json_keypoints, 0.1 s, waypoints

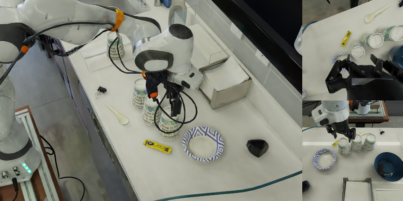R 544 -161 144, -3 1 -100, 30 96 0, 77. Camera 112 -854 1158, 29 57 -77, 90 -44 2
{"arm": {"points": [547.1, -162.2, 264.3, 529.7, -207.7, 144.4, 558.4, -115.2, 144.3]}}

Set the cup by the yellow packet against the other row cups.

{"arm": {"points": [542.9, -163.4, 229.2, 527.6, -210.8, 109.7, 555.9, -118.1, 108.7]}}
